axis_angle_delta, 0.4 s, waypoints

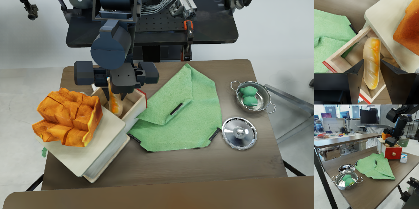R 518 -69 100, 36 -18 -91, 20 -94 27, 26. Camera 776 36 563, -45 0 -89, 0 100 0

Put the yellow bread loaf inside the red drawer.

position: 0.3 -0.2 -1.1; rotation: 0.47 -0.34 -0.81 12.5; gripper: 1.6
